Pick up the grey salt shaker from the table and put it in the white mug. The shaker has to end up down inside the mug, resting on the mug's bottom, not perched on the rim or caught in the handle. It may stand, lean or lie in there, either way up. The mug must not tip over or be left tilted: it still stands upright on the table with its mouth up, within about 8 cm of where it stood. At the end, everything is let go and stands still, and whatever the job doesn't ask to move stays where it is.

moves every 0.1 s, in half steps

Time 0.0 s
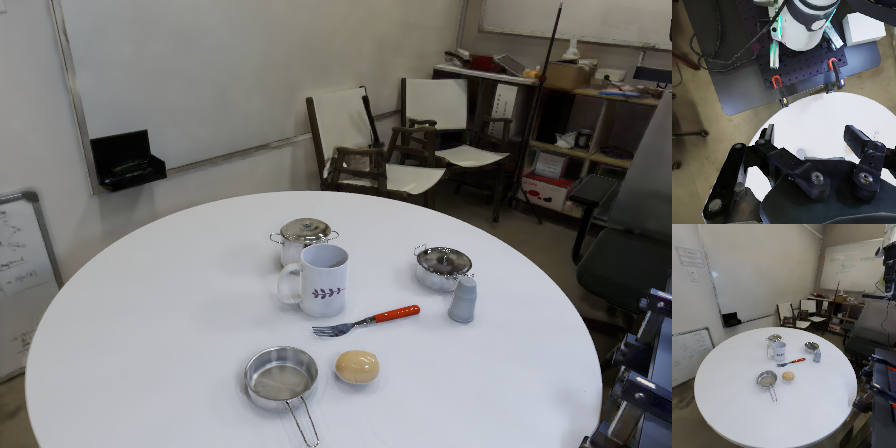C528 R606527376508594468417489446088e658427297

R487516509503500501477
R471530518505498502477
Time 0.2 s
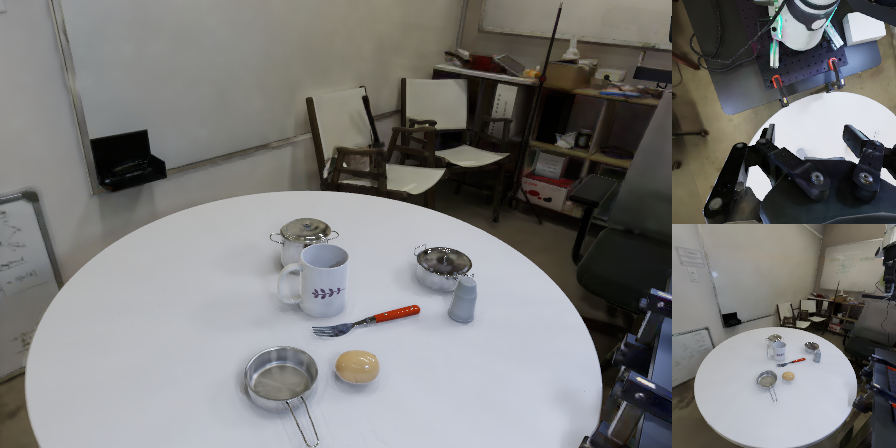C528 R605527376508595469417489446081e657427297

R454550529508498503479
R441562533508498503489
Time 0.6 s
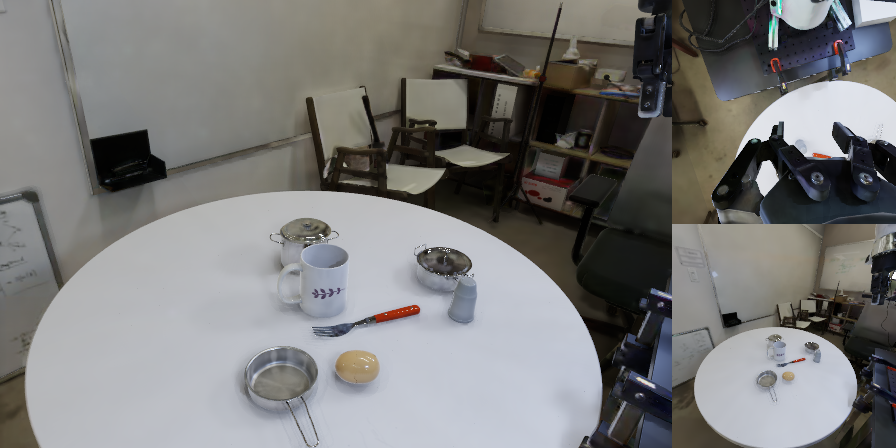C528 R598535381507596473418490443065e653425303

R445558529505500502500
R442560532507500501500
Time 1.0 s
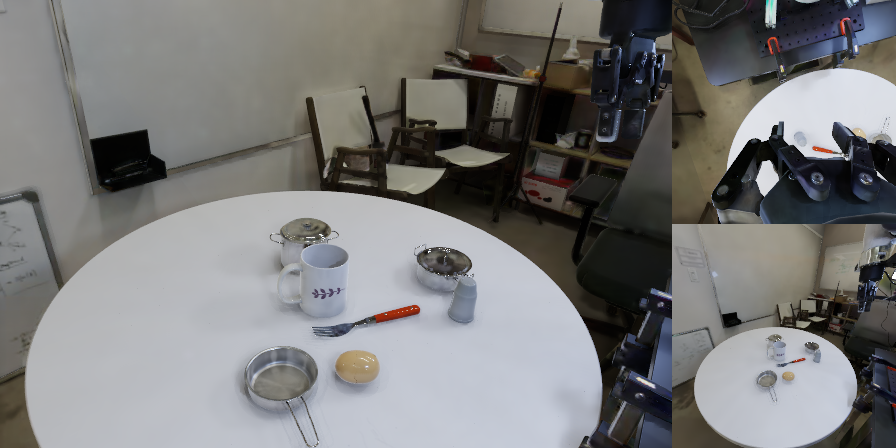C528 R591544385506597477419492442065e646423311

R445560529507502501500
R442562532508502503500
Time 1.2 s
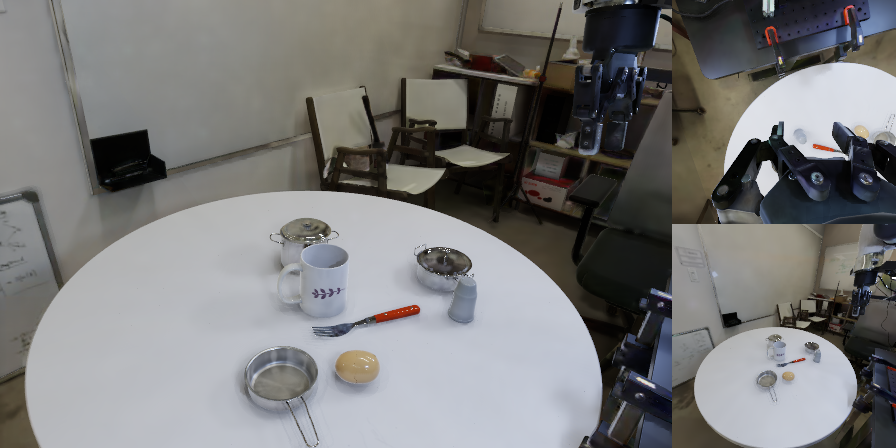C528 R588548387506598479419493441065e643422315

R438568537509500504500
R447556532506500503500
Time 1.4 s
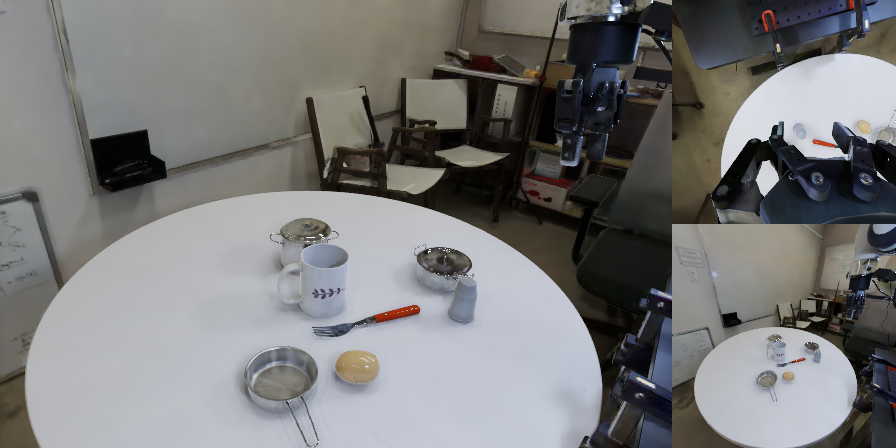C528 R584553389505598482420493441065e639422319

R447560532505500502500
R444564536508500503500
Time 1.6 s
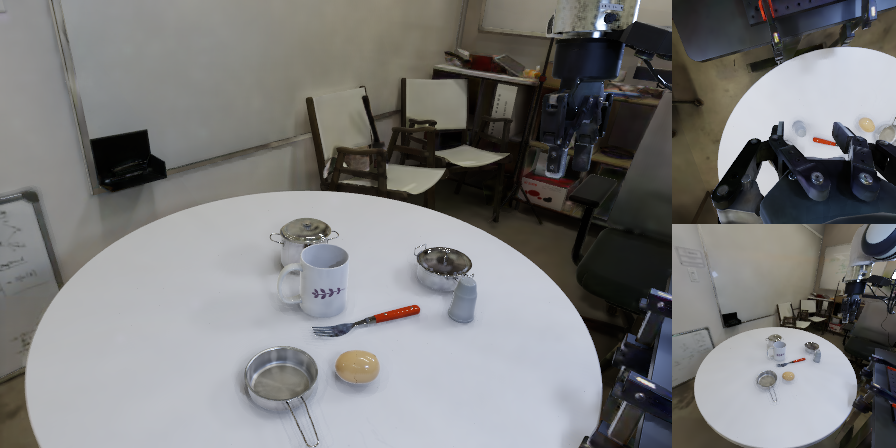C528 R581558391505599484420494440065e635422322

R440572541508500503500
R450562533508500503500
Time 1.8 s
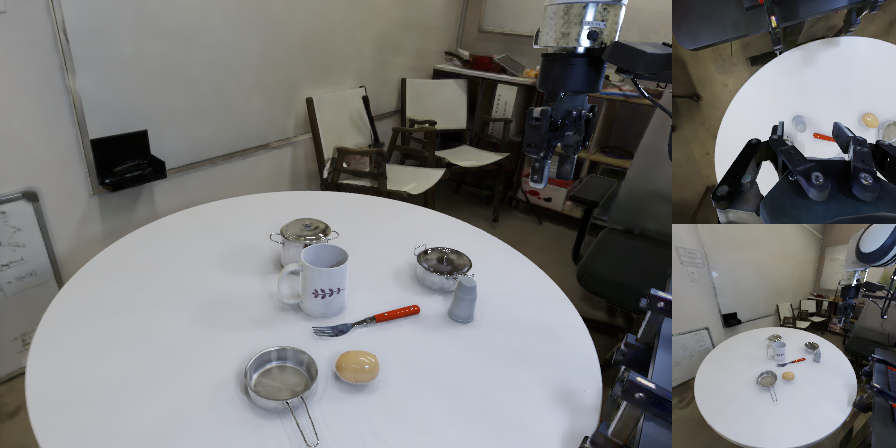C528 R578562393504599486420495440065e630423326

R450566533507500501500
R448572534508498503500
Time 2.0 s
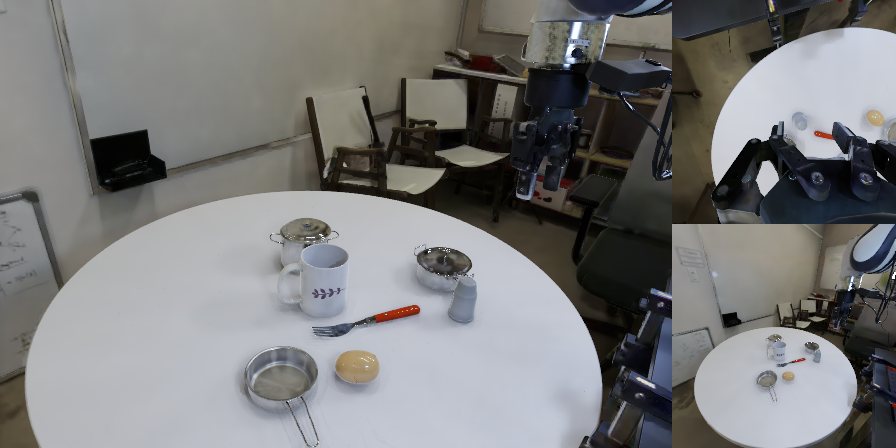C528 R575567395504599488421496439065e626424330

R444578536509498504500
R453566531506498503500
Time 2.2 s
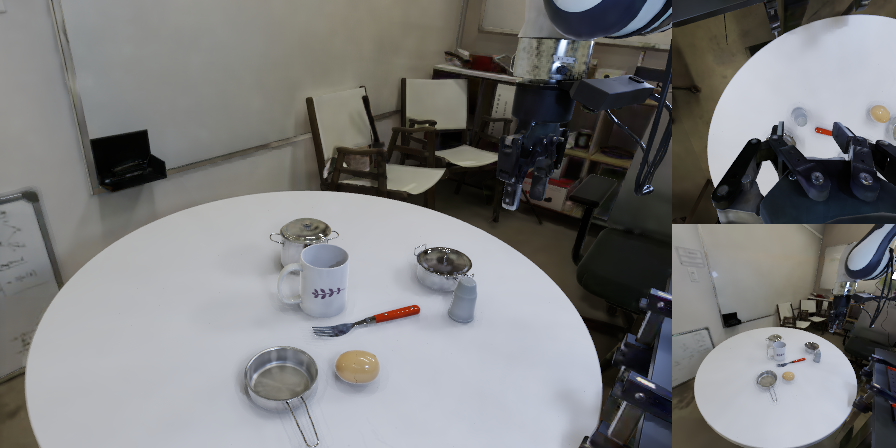C528 R572572396503600491421497439065e621426334

R457574529506498503500
R458578531506498503500
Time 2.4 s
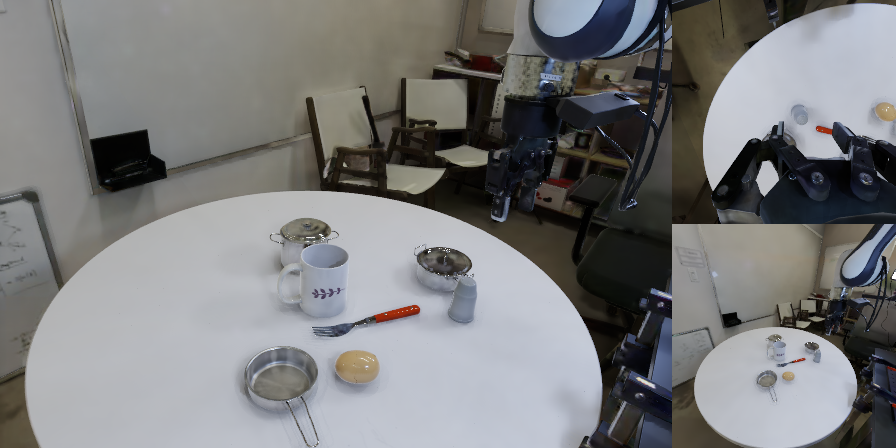C528 R570577398502600492421497439065e616428337

R456586532509496504500
R462574527508496503500
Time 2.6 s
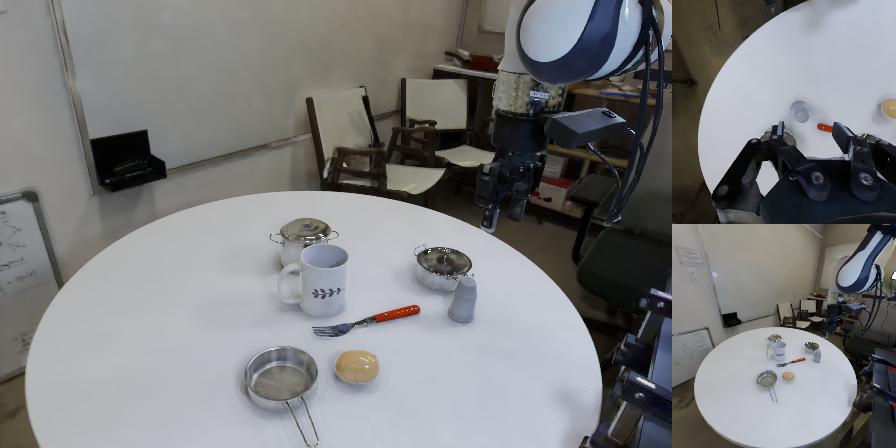C528 R568583399502600495421498439065e611430341

R469572523505496502500
R474564520505496502500
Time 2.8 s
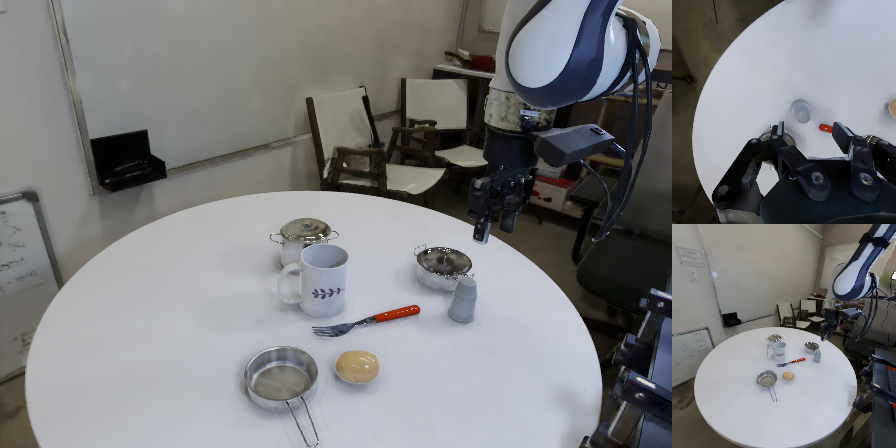C528 R566588400502600496421499438065e607433344

R476556519505496504500
R480548517505498504500
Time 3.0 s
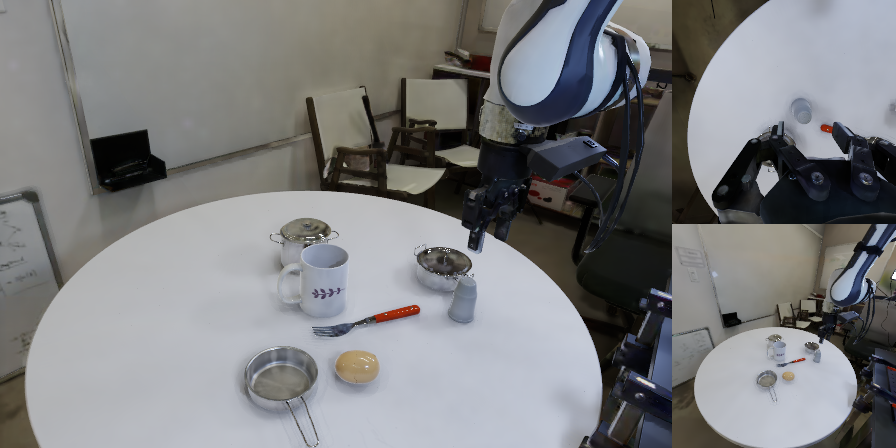C528 R565592401502600497422500438065e604435347

R481540515
R485532515
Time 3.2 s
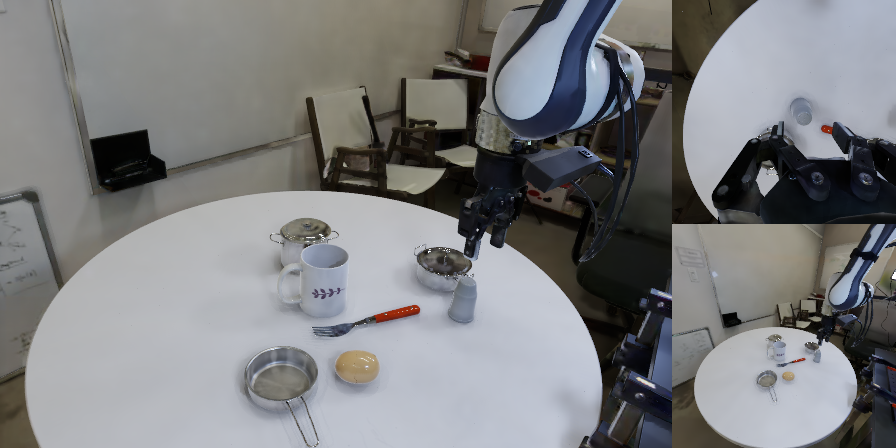C528 R564595401501600498422500438065e602437348

R488526515
R490522515
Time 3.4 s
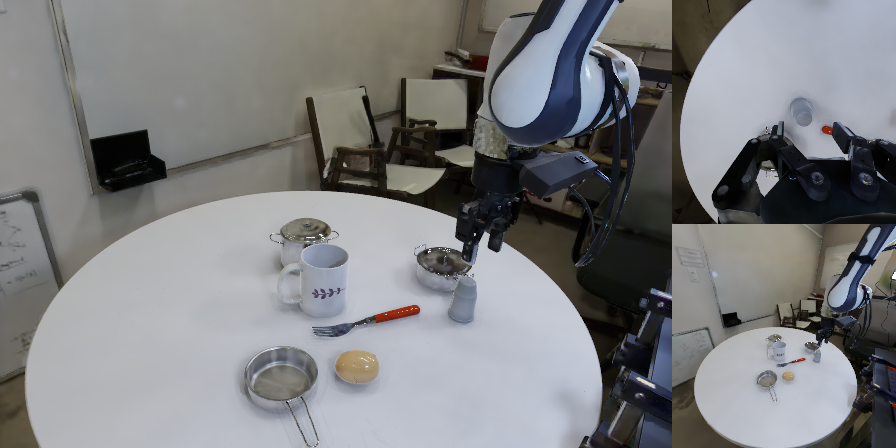C528 R564597401501600498422500438065e601438350

R491522514
R490522512
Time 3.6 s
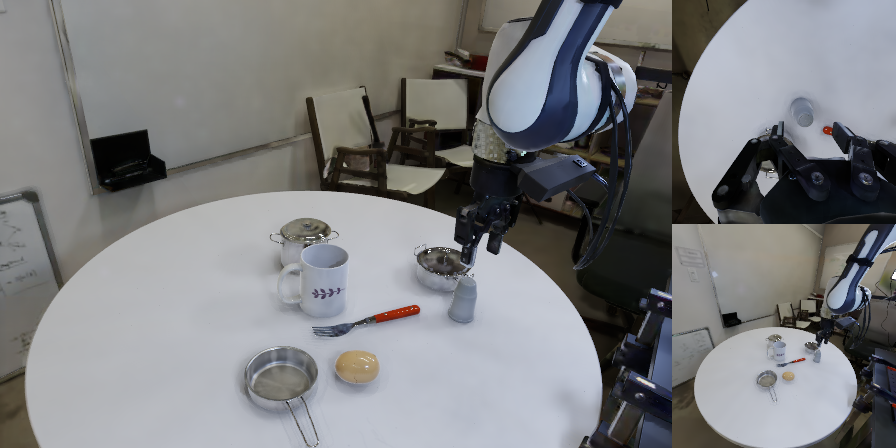C528 R564598401501600498422500438065e600439350

R492520511
R491514509
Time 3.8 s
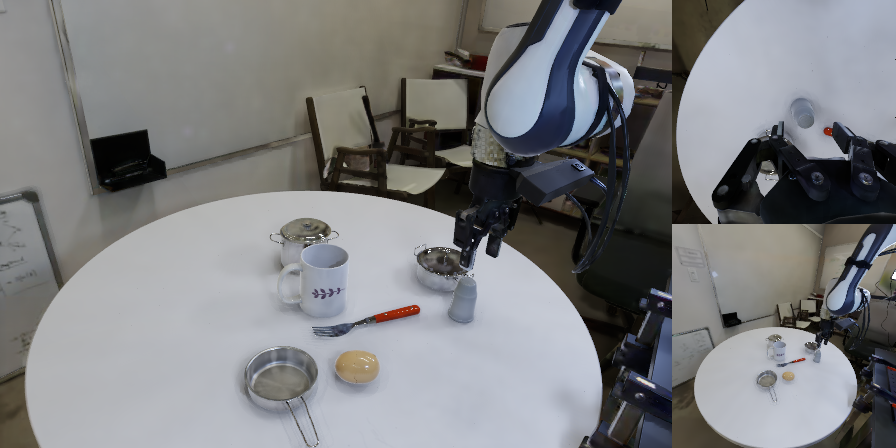C528 R564600401501600498422500438065e599440351

R492510511
R491504509
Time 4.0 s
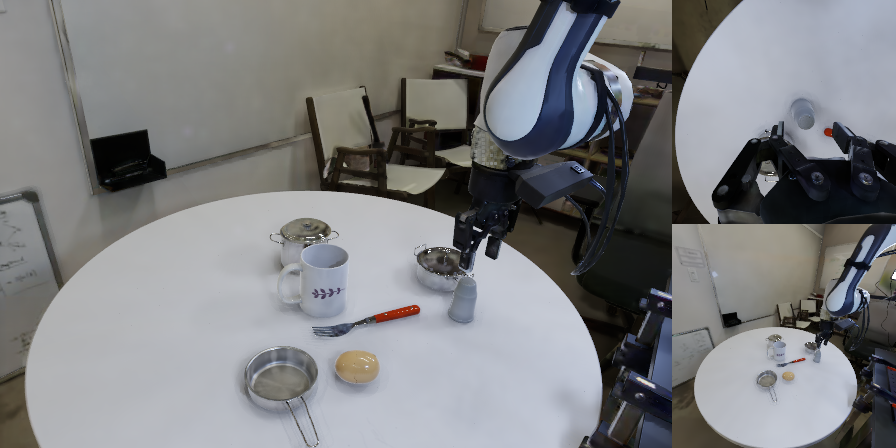C528 R564600401501600498422500438065e599441352

R492502511
R491500509
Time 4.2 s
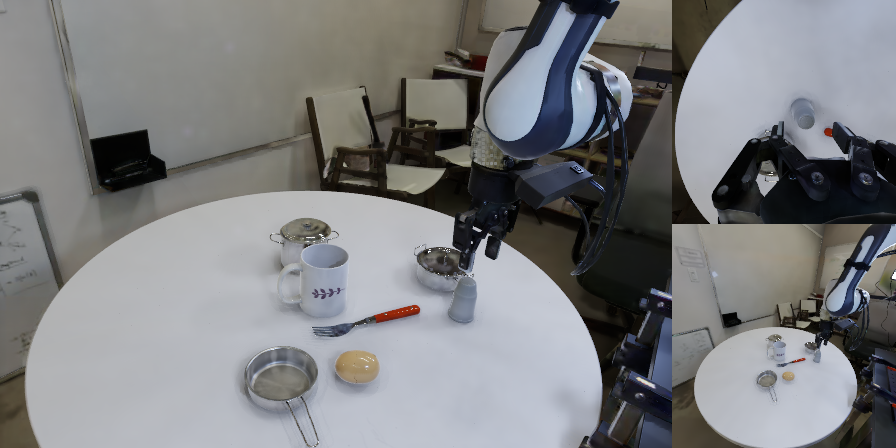C528 R564600402501600498422500438065e599441352

R493500508
R495502507
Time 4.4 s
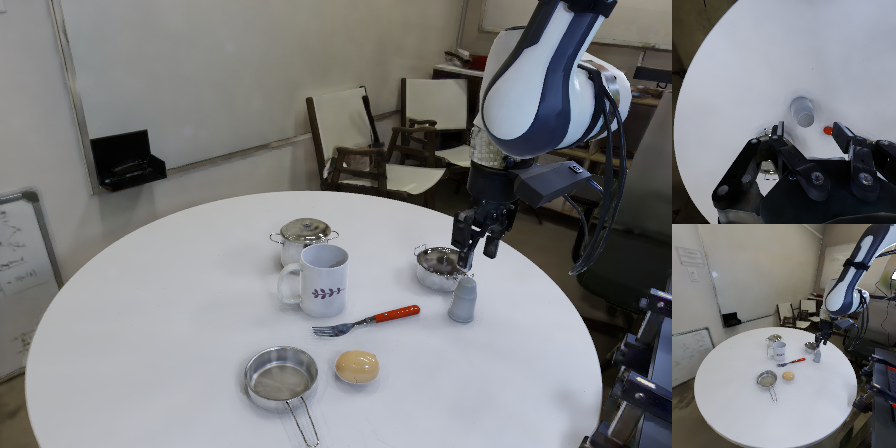C528 R563600402501600498422499438065e599441352

R497502506
R499502503
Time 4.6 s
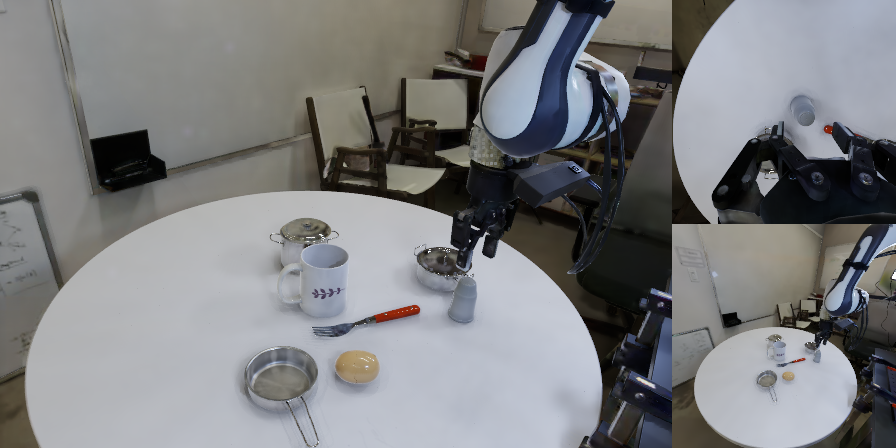C528 R563601403500600498422499437065e599441353

hold
hold
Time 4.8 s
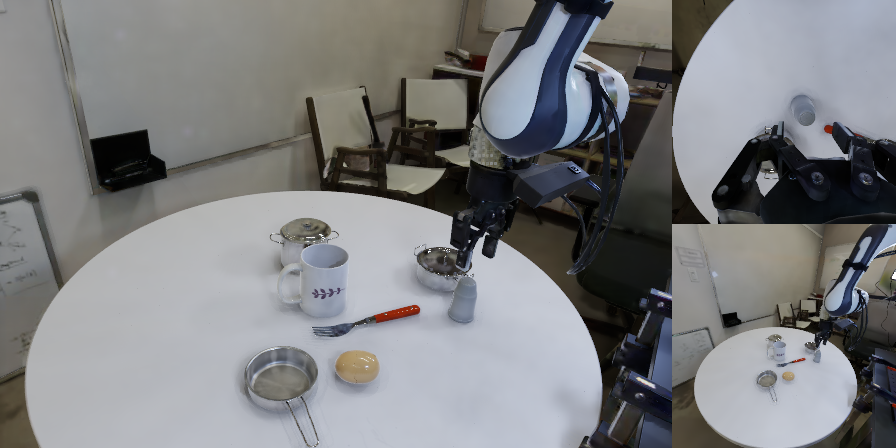C528 R563601403500600498422499437065e599441353

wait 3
R497514499
R492528497502500499500
R492528497
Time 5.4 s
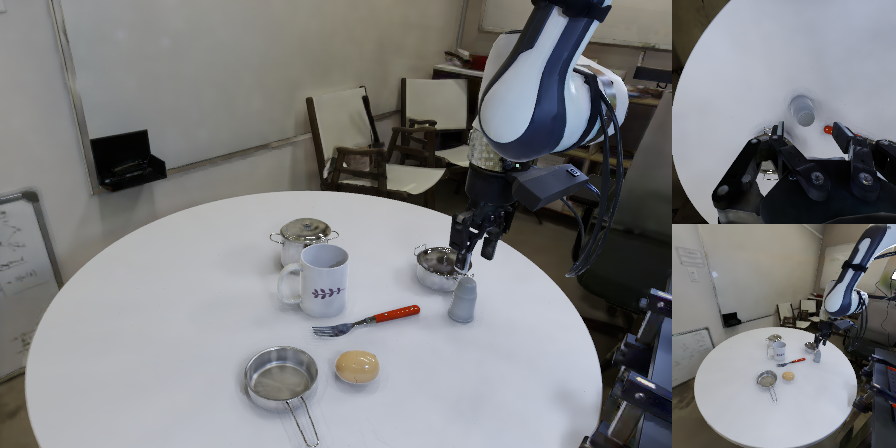C528 R562602402500600499422499437065e598442353

R495534498
R496534500
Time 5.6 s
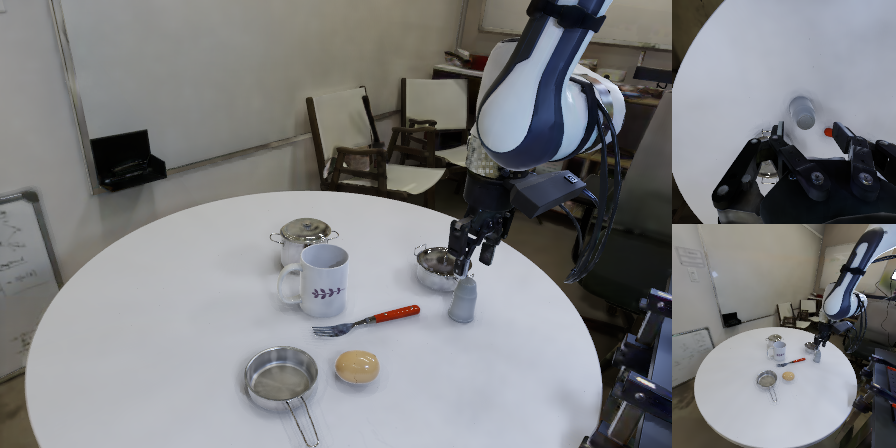C528 R562604402500600499422499437065e597444354

R496532502
R496526502
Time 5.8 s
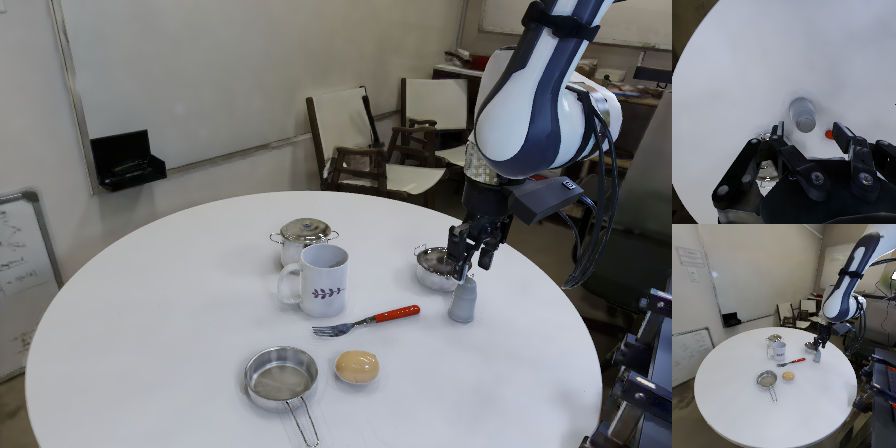C528 R562607402500600499422500437065e595445356

R497524504
R497522504
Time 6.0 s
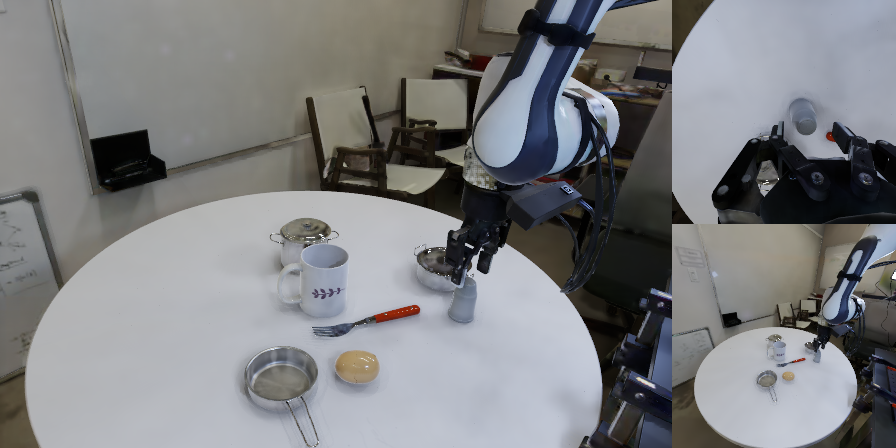C528 R562608402500600499422500437065e594447356

R497520504
R499520503
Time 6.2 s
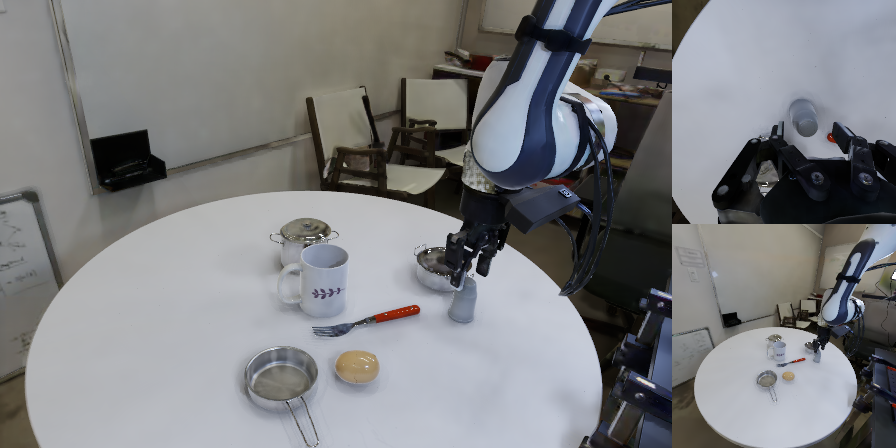C528 R562610402500600499422500437065e594448357

R499518503
R499512503
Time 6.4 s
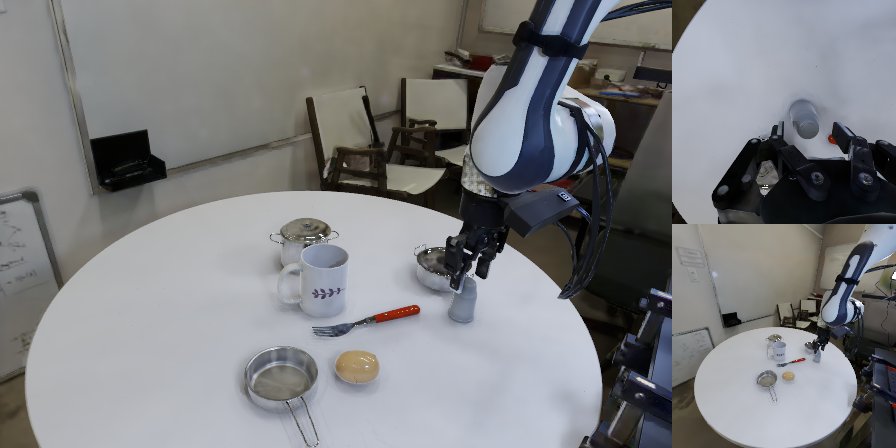C528 R562611402500600499422500437065e593449358

R499508503
R498504501
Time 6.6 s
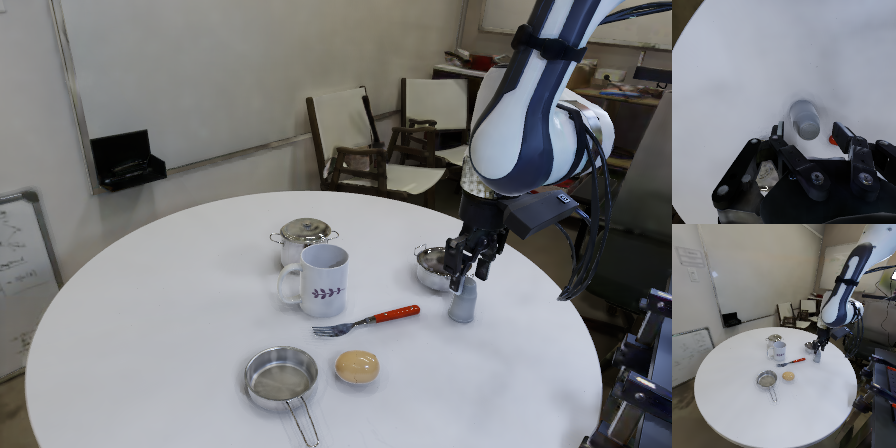C528 R562612402500600499422500437065e593449358

hold
hold
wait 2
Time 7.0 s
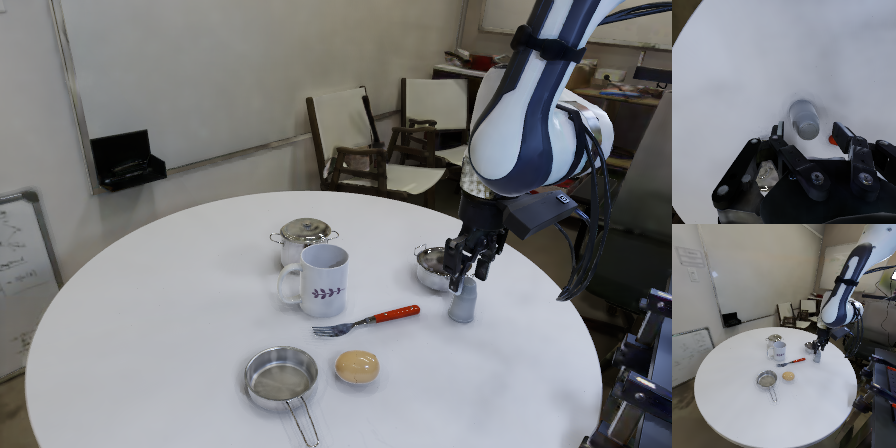C528 R562612402500600499422500437065e593449358

R501500502500500500460
R501500502500500500460
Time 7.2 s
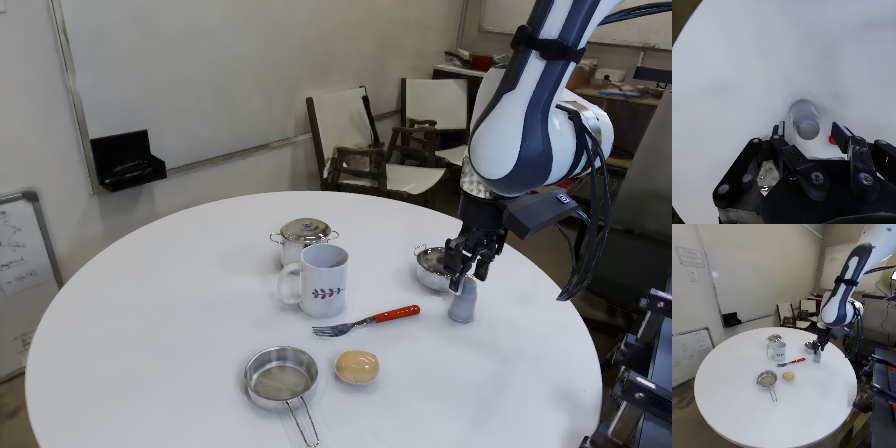C528 R562612402500600499422500437058e593449358

R500500500500500500460
R500500500500498500460
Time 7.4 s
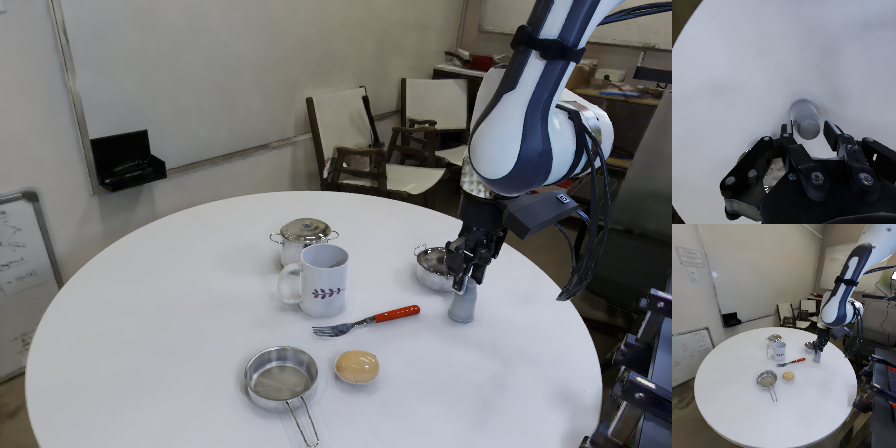C528 R562612402500600499422500437040e593449359

R500500500500498500460
R500500500500498500465
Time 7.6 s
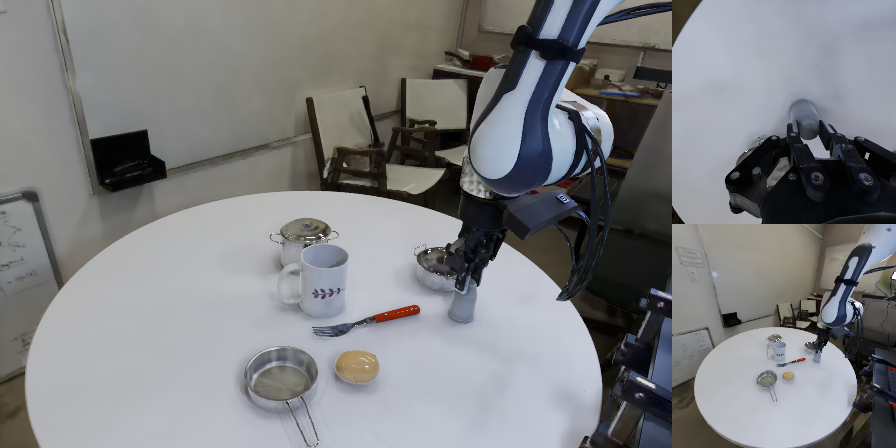C528 R562612402500600499422500437031e593449359

R500500500500500500469
R500500500500500500469
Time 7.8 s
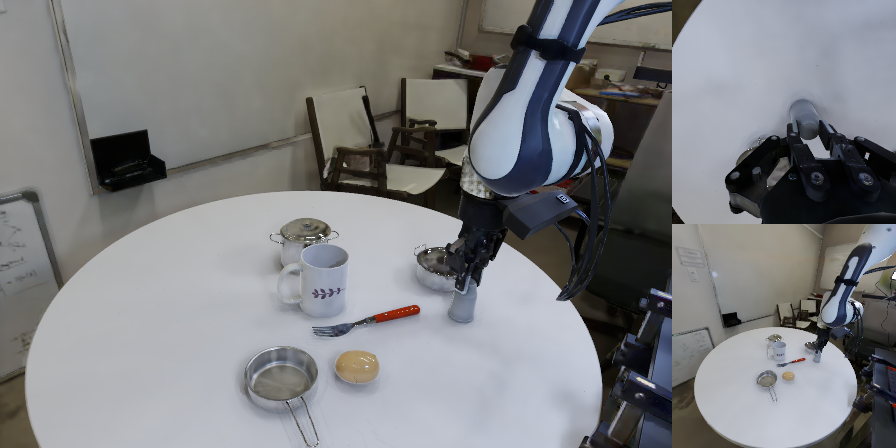C528 R562612402500600499422500437031e593449359

R500500500500500500469
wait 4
R500478500500498500490
R498458501500496500490
R487412500500490500490
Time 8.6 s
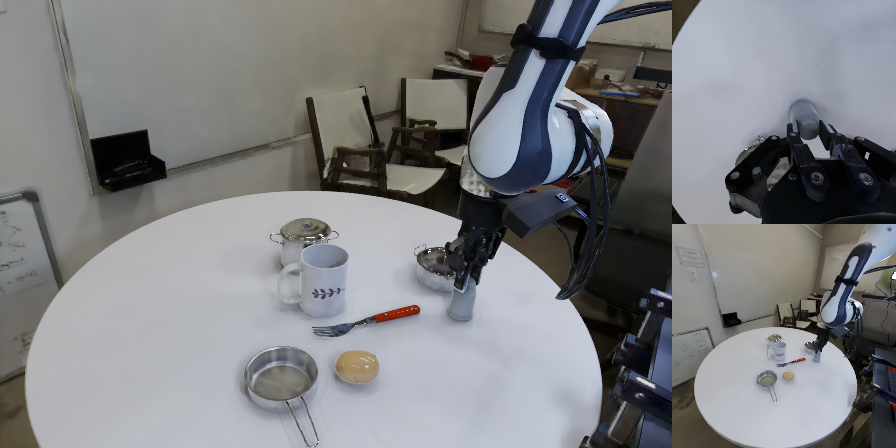C528 R561611403500600499423499436031e594448358

R479370500500486500490
R453350496499484498490
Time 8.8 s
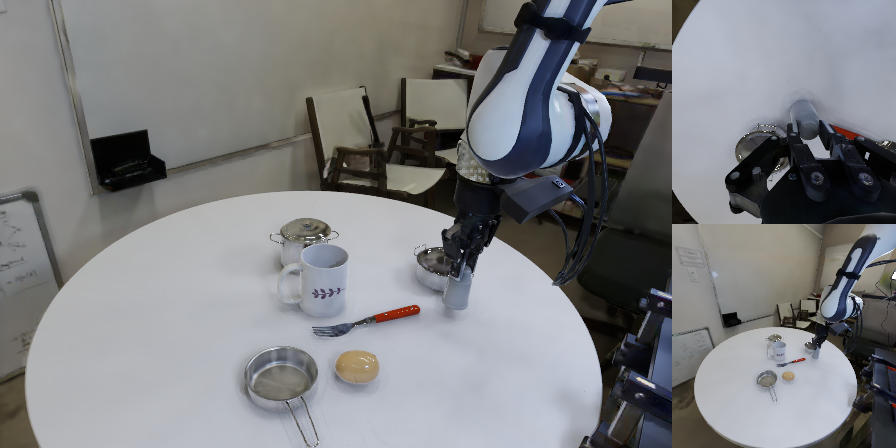C528 R558604405499600500425499434031e596445355

R432344491498482496490
R421374487498484496490
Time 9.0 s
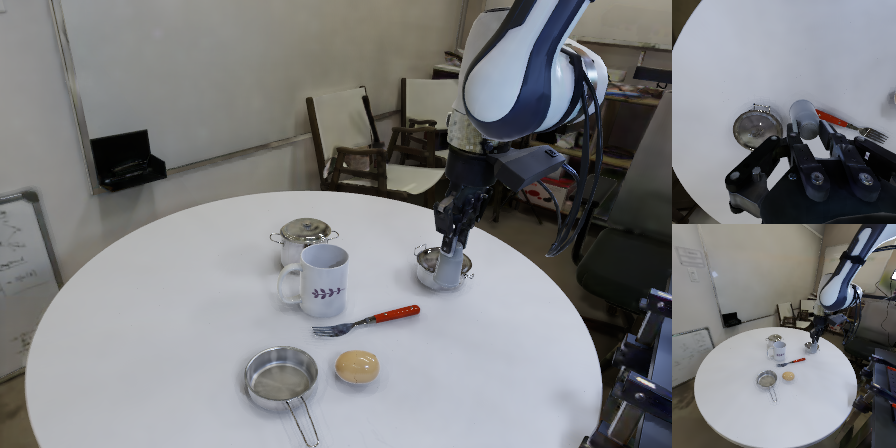C528 R552593405498600500429498430031e599440350

R417408489497488495490
R422438493499492494490
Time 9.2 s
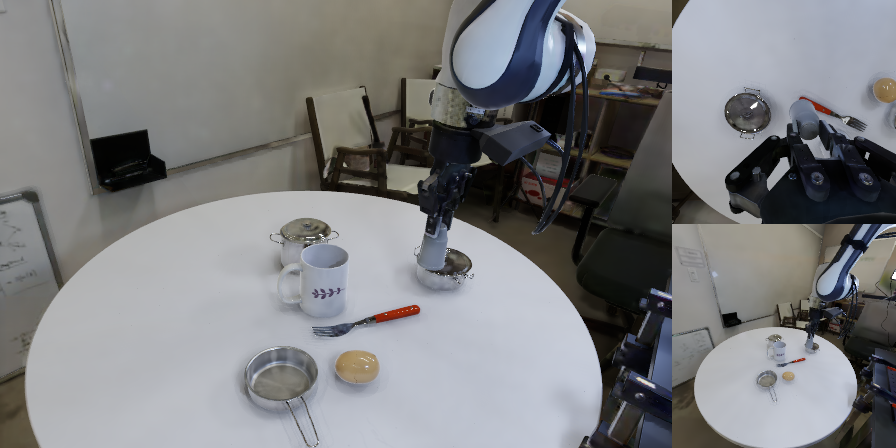C528 R544586404497600500432498427031e600437346

R447464498499496494490
R445476502499496494490
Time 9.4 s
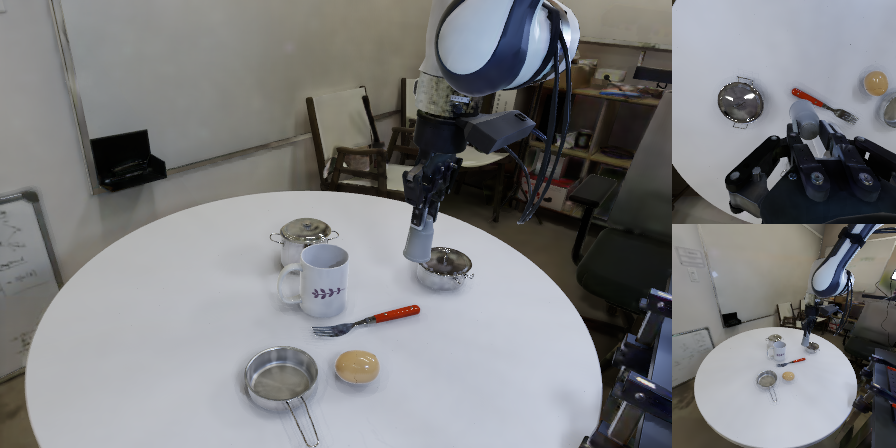C528 R539583404497600500434498425031e599437345

R438482503498494492490
R421486505500494491490
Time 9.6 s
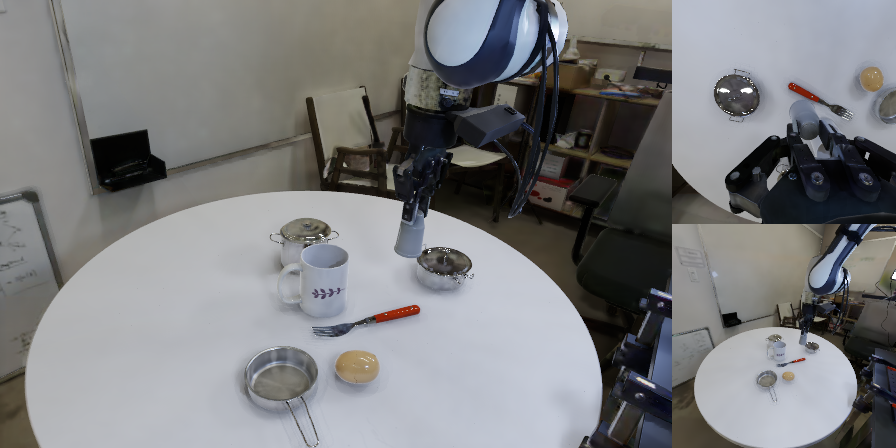C528 R535582405497600499435498424031e598438345

R434490503500496491490
R427496502501496493490
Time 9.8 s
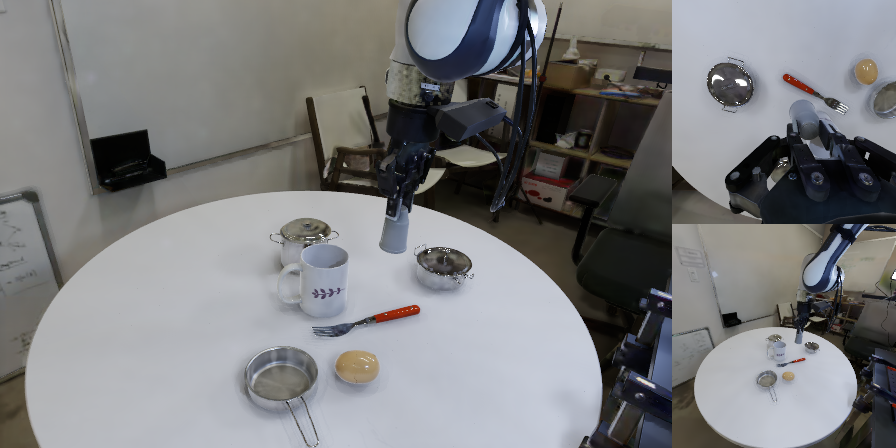C528 R529581405497600500437498422031e596439345

R423500504499494494490
R415500506499494494490
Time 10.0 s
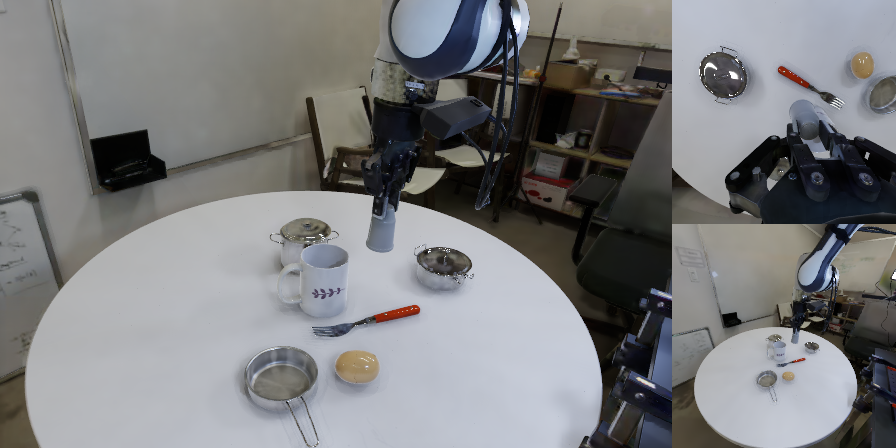C528 R523580405497600499439498421031e593441346

R430502505498496492490
R435504505500496491490
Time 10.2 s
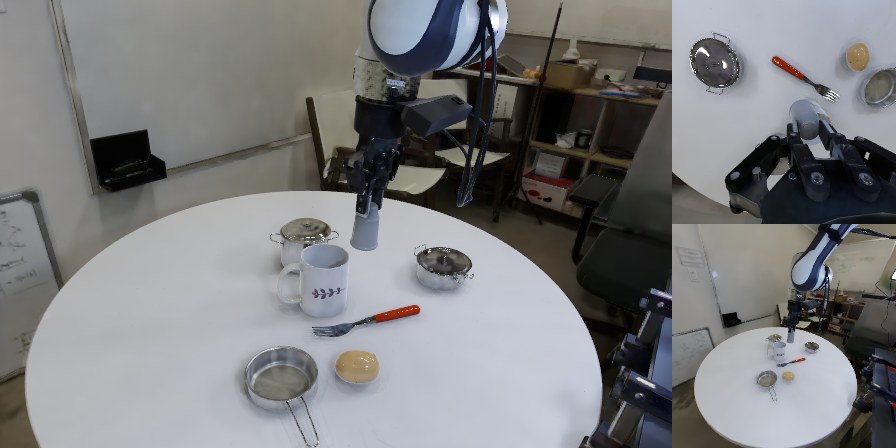C528 R517580405497600499440497420031e591443347

R442506506500496491490
R446506506501496493490
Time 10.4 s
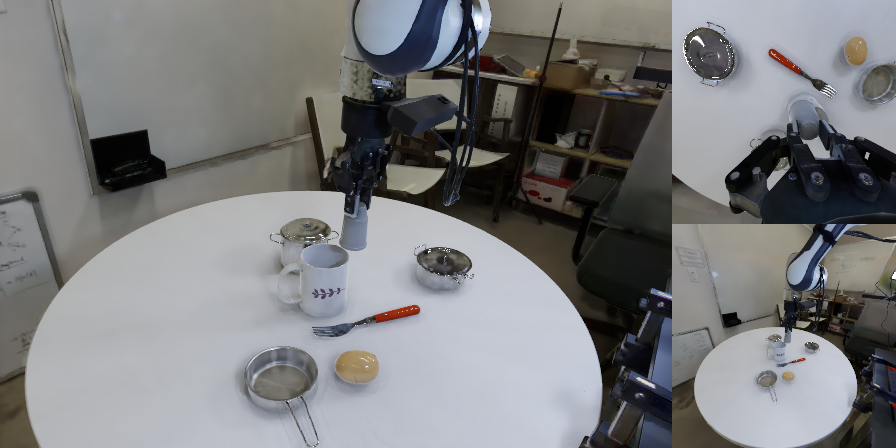C528 R513581406497600499442497419031e589445347

R453506504501498493490
R462506504501498493490
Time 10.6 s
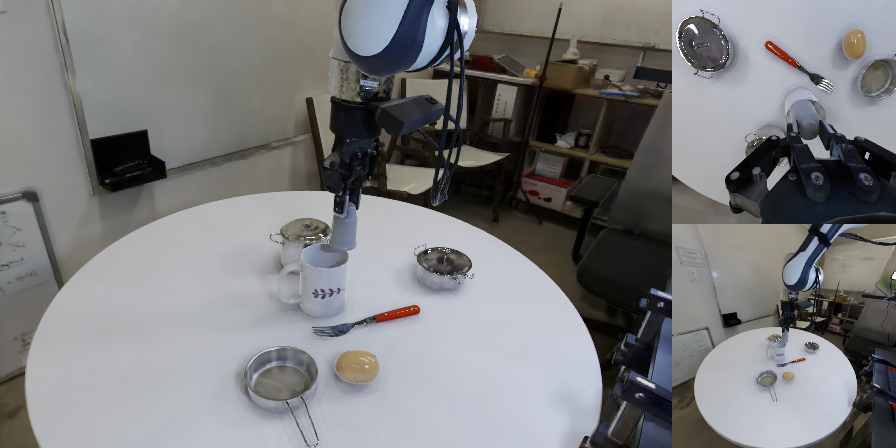C528 R509581406497600499443497418031e587447348

R470504502501500493490
R476502501501500493490
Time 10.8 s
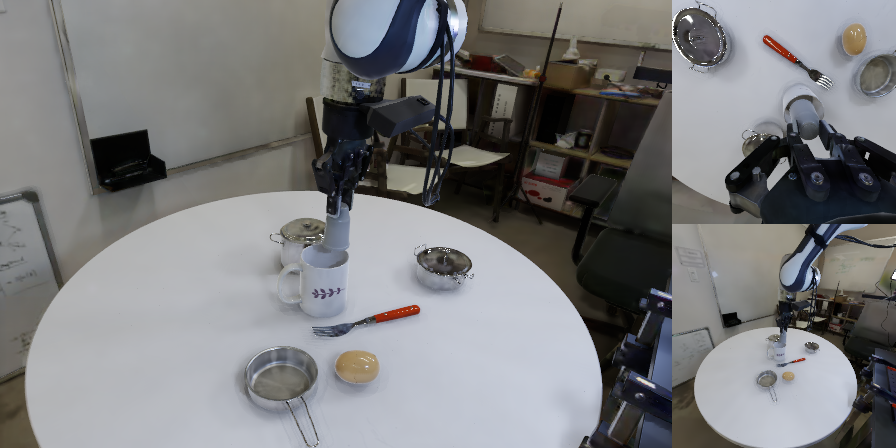C528 R507582407497600499443497418031e586448349

R479502500501502493490
R483502498501502493490
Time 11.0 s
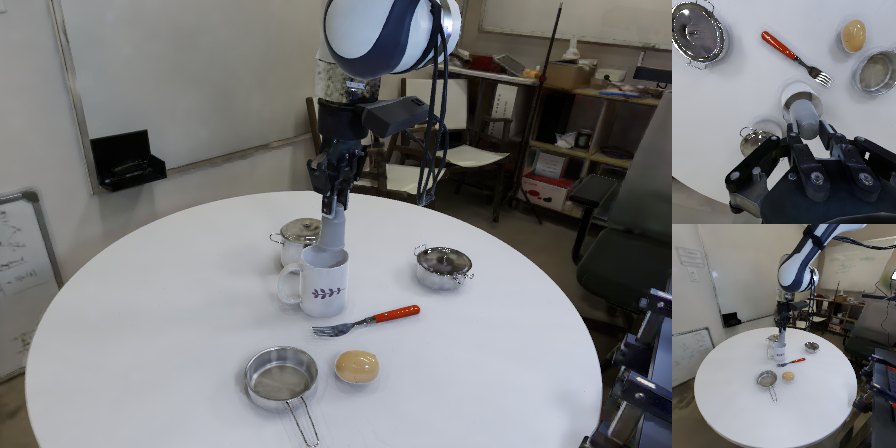C528 R505582407497600499444497417031e585449349

R483502498502502490490
R483502498502504490490
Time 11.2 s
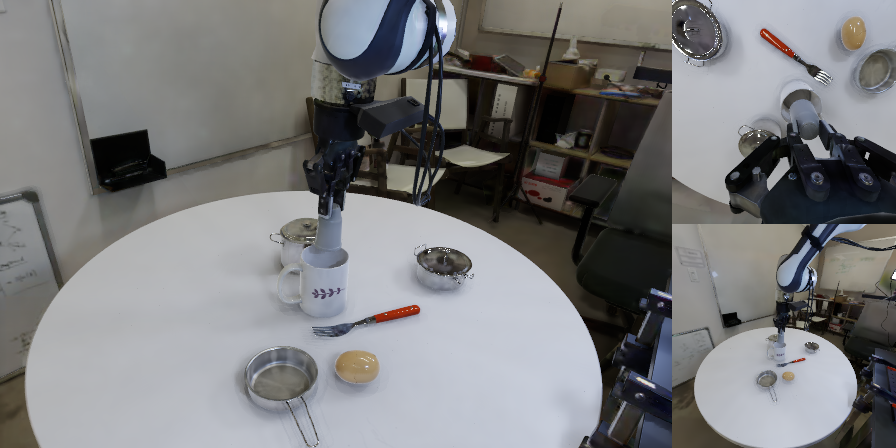C528 R504582407497600499444497417031e584450349

R487500498503504492490
R495500498501504493490
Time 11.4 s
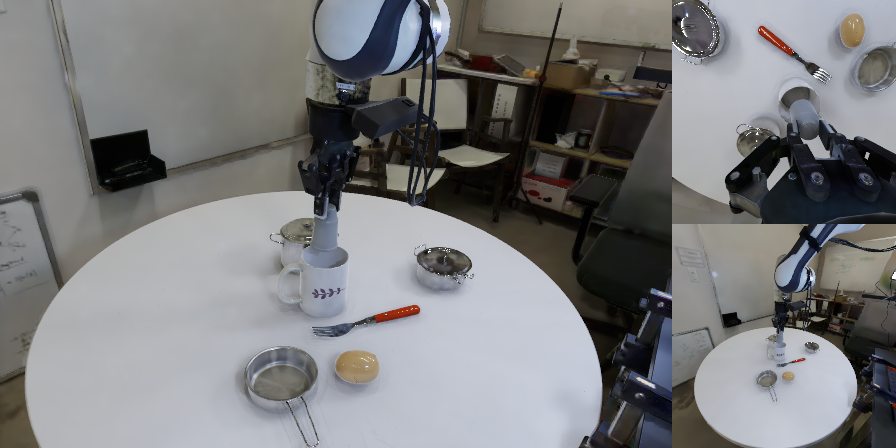C528 R502583407497600499444497417031e583451349

R502498499501504493490
R504498498501504493490
